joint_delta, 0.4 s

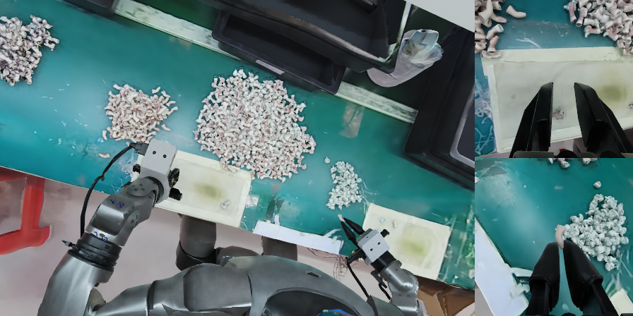R joints 46 -49 -16 -32 9 -1 41, 125 -195 57, 49 54 -69, 83 -54 16, 5. L joints 42 66 29 -33 -88 50 6, 137 238 62, 39 -24 -89, -6 -97 24, 19. Camera 162 241 735, 6 -20 -98, 27 -94 20

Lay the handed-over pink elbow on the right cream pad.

R510497406664605459571496 L512457516526490477579501
